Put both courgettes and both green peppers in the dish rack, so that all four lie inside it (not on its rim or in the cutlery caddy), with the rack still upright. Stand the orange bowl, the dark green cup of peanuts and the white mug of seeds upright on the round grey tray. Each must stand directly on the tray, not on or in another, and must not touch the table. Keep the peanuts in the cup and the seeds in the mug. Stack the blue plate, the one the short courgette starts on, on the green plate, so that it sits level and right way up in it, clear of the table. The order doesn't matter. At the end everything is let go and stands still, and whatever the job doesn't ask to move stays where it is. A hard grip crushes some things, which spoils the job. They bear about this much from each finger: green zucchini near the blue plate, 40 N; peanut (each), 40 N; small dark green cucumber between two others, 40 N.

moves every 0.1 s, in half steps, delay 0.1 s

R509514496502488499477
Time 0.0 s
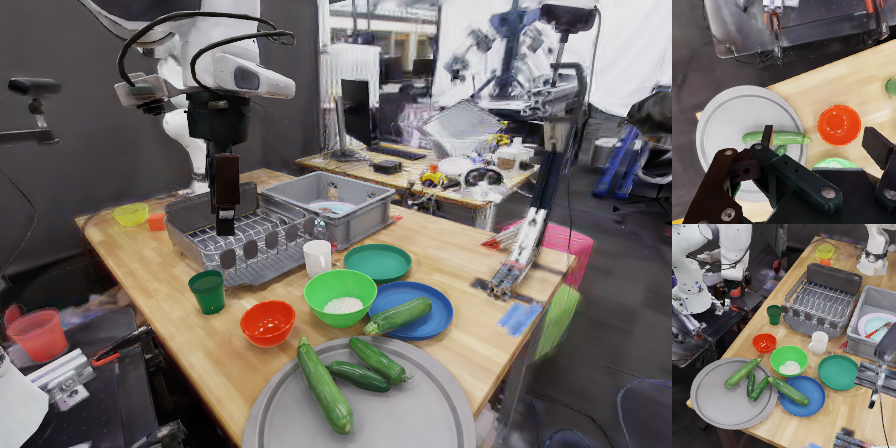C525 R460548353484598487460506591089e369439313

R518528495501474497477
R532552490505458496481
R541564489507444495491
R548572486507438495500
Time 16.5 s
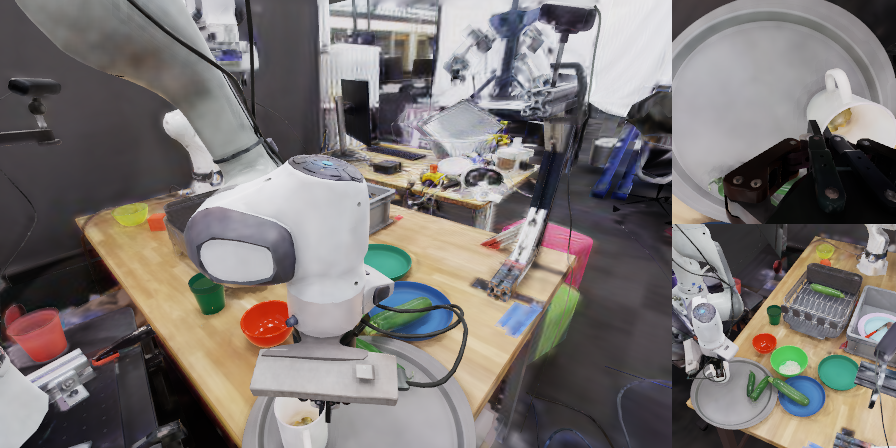C525 R493608325494600500401494509005e424453328

R504504499500500500522
R502502499500500500512
hold
hold
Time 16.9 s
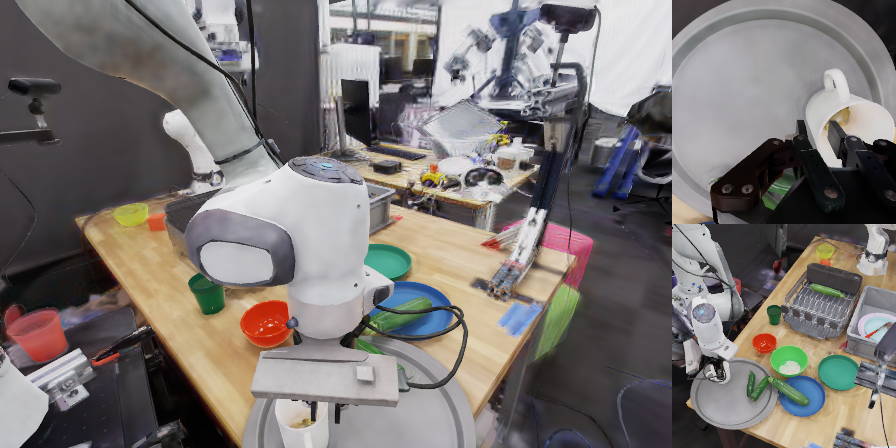C525 R493608325494600500401494509028e424453328

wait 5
R503476501
R504452500
R504432509500518500519
R502432516498538501519
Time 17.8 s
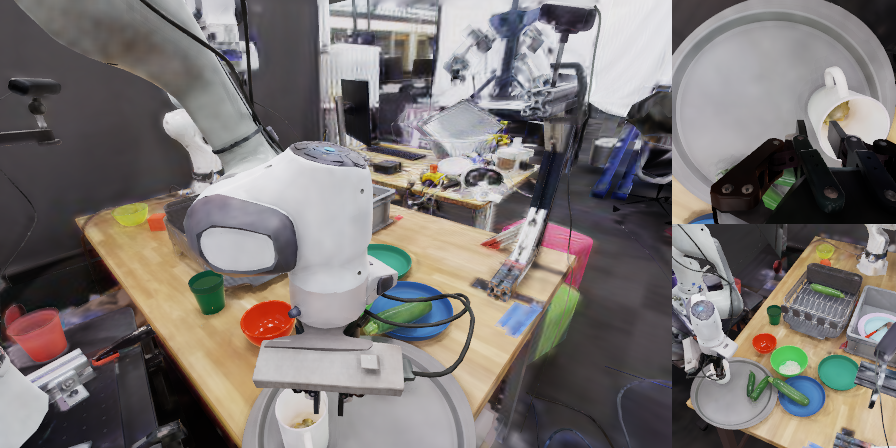C525 R494602326494600501401494512030e421451328

R504464526497552499516
R506490532497562499506
R508506531499566498500
R510506532499564498500
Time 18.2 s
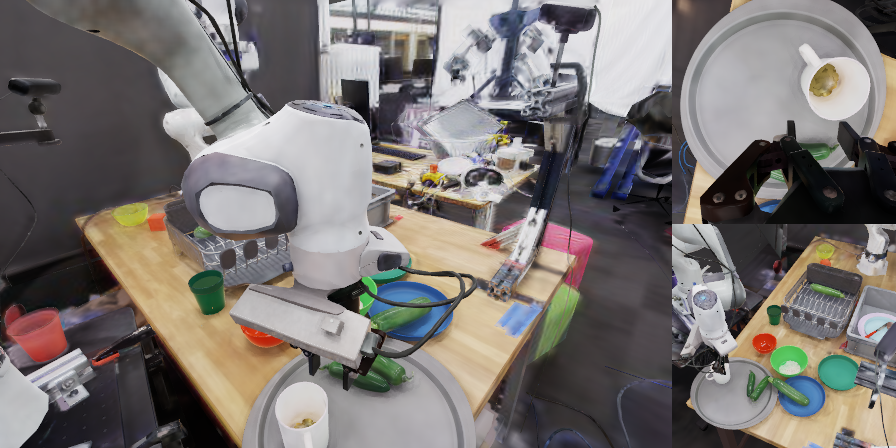C525 R496596331496600502414495551048e416448328

R510504532497564499500
R510506532497566499500
R510506532497566499500
R510506532497564499500
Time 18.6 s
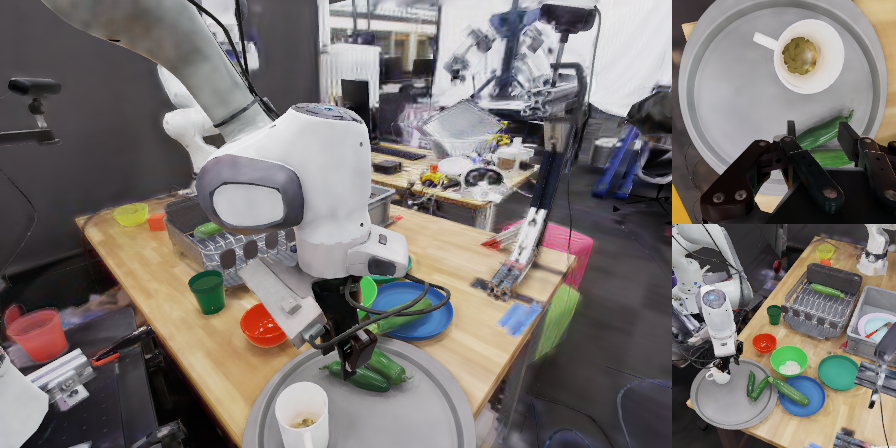C525 R498597338498600503449497586048e417449332

R512506532497564499500
R511506534497566499500
R510506531498566501500
R510504532498566501500
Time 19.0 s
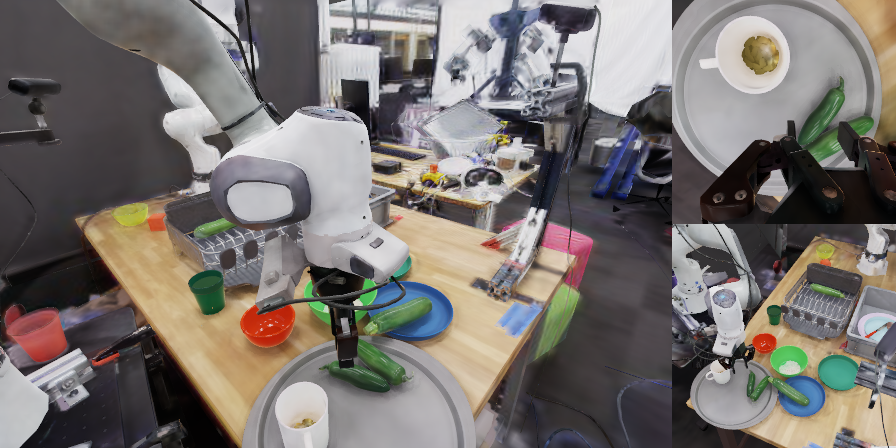C525 R500598345500600502496498600048e418451337

R510506531498560501500
R508506527496556501500
R505504519496540501500
R505500513498526501500
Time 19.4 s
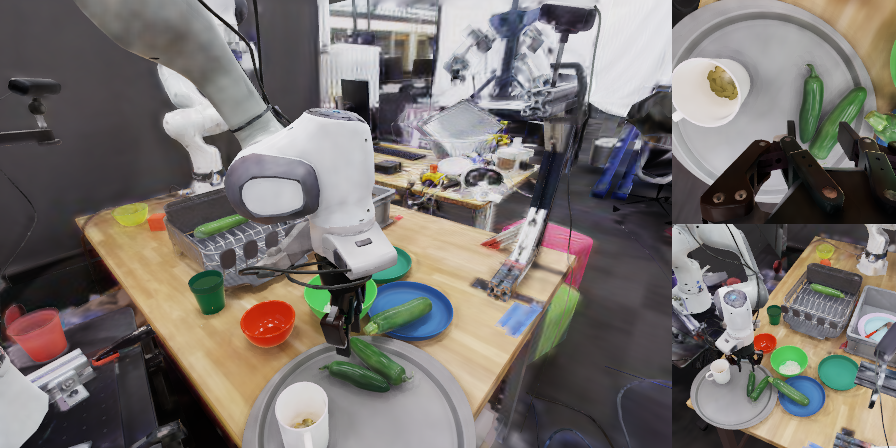C525 R502600351500600500538500592048e419452342

R501500504501512502500
hold
hold
hold
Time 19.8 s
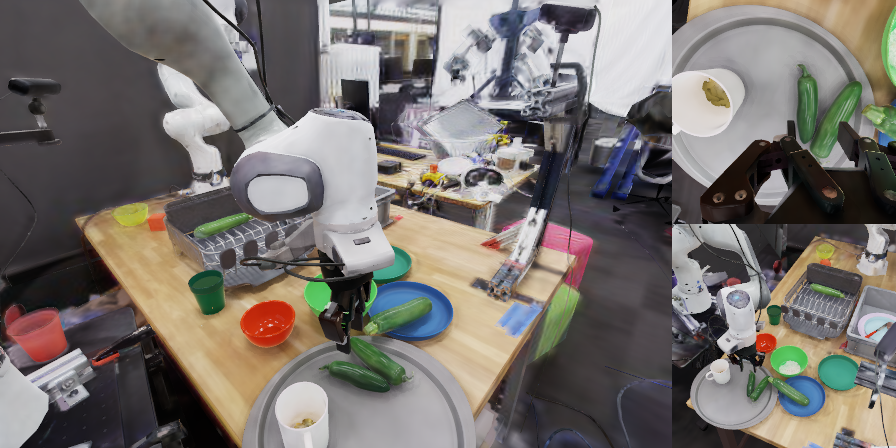C525 R503600352500600500545500589048e420453343

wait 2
R499522503500496500494
R500542504500492500494
R503574503499490498500
R506588504499490498500
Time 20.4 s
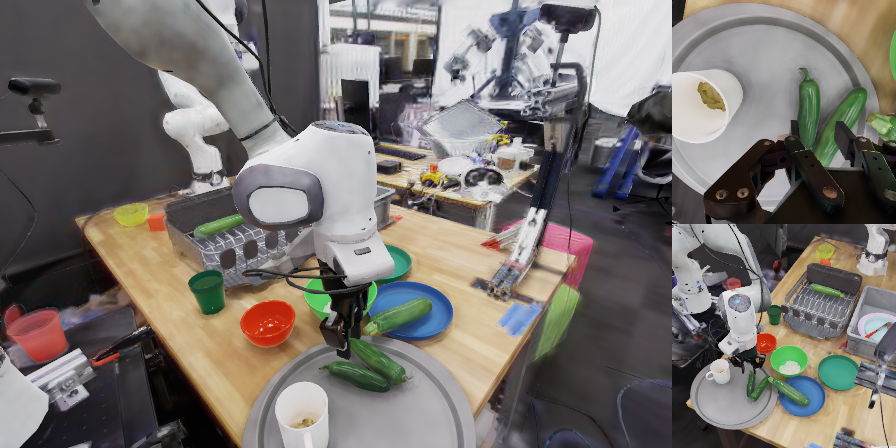C525 R502606352499600500542500591041e423456345

R505574502
R505552502
R505528502
R503524501
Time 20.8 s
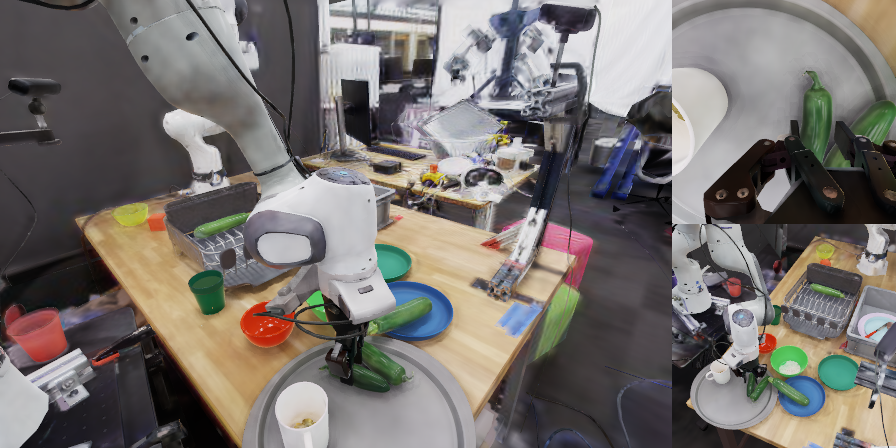C525 R502619352499600500539501592041e431464348

R502518499500500500460
R502510499500500500460
R503502501502500499462
R500502500502500499469
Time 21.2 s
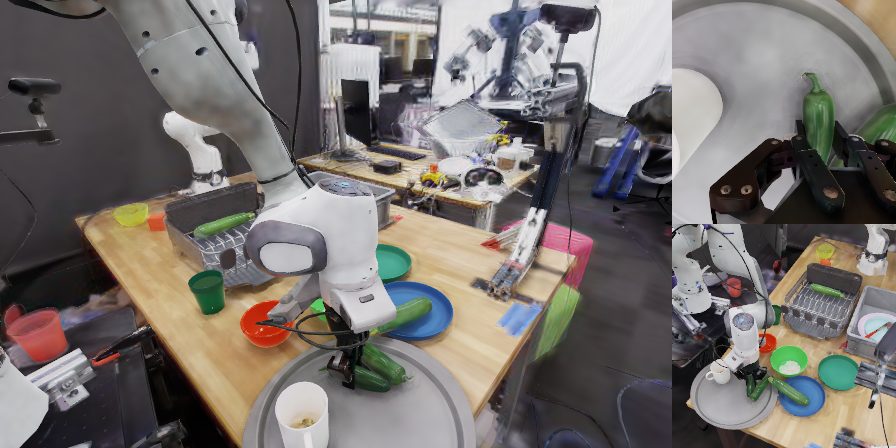C525 R503623352499600500539501592031e433466349

R500500500500500500469
R500500500499500498469
hold
hold
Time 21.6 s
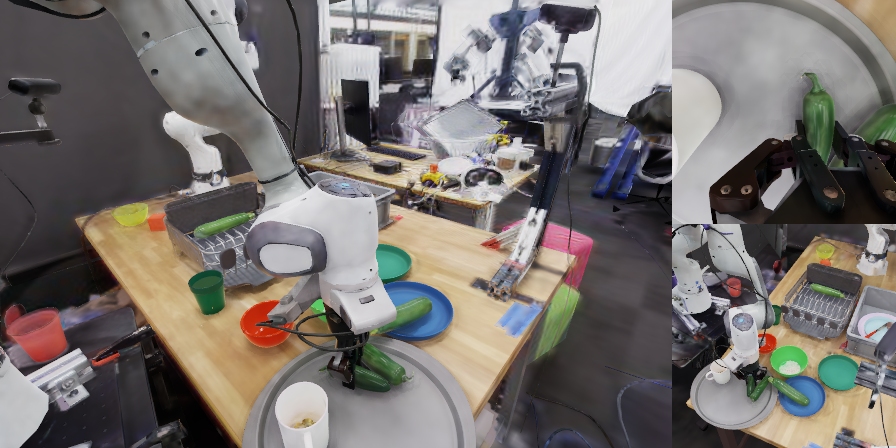C525 R503623353499600500539500592031e433466348

R500476500
R500450500
R497414499
R495398498
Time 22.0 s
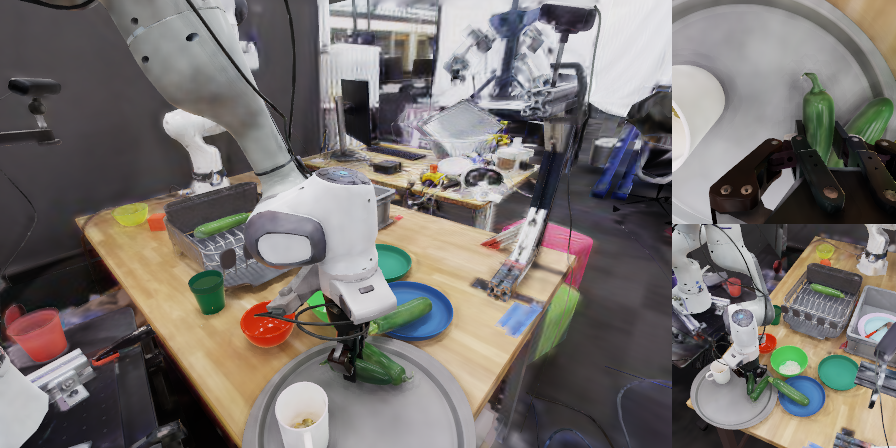C525 R503616353500600500539500592031e430463348

R495418498
R495446498
R499482496
R499496496
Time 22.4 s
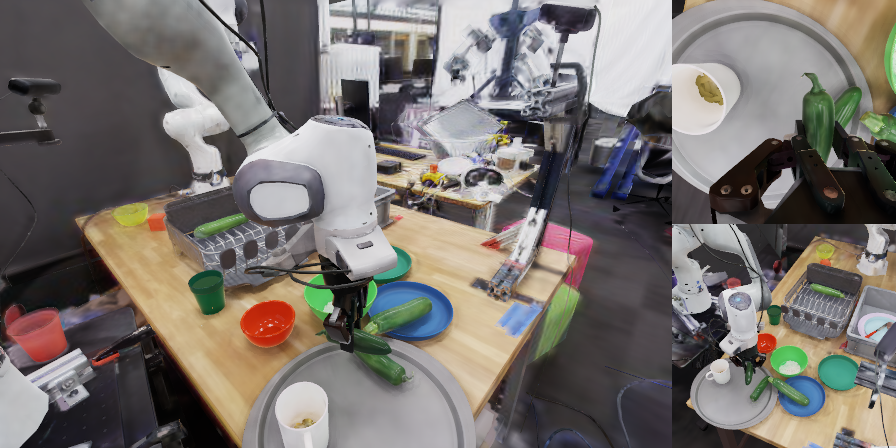C525 R503602353500600500539500592031e421454344

hold
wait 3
R484492519498494501490
R468486538498488501490
R439476570496478501490
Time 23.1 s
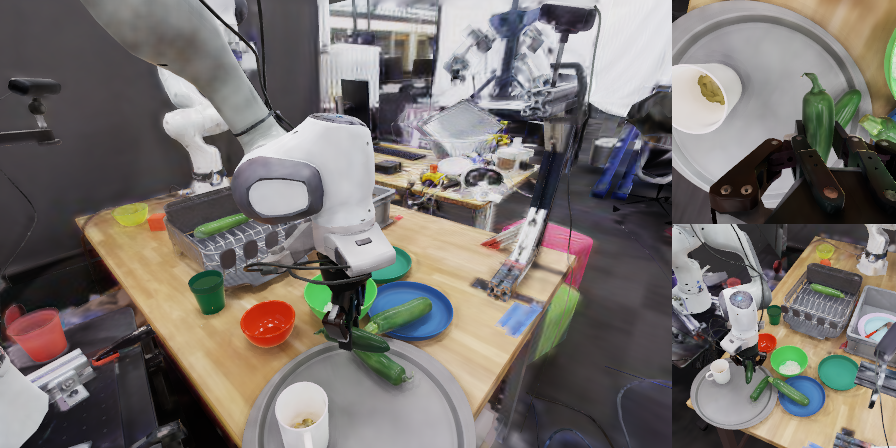C525 R501601355500600499536501593031e419453344

R426472582496470501490
R417468592494468502490
R417468592494468502490
R419468591494468500490
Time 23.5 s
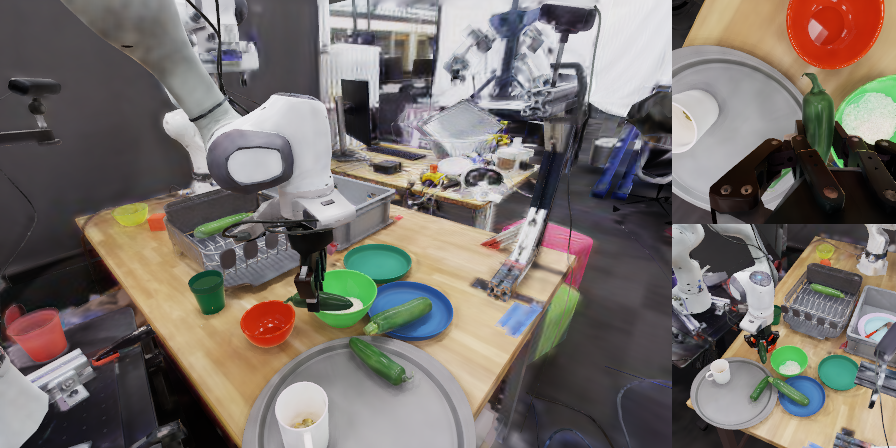C525 R486595373499600496514504599031e409448344

R418468594494468500490
R417468592494468500490
R420468593494468500490
R422468592496468500490
